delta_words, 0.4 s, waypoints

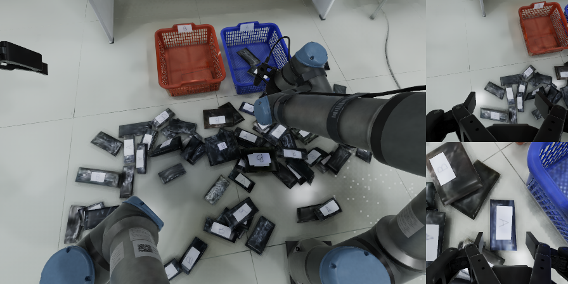R 187 705 487, -28 95 13, 41 0 91, 67. L -366 311 295, -3 87 48, 100 2 2, 88. Camera 753, 1 91 42, 100 -1 0

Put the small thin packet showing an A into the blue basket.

R left 9 down 33 away 4 open 1
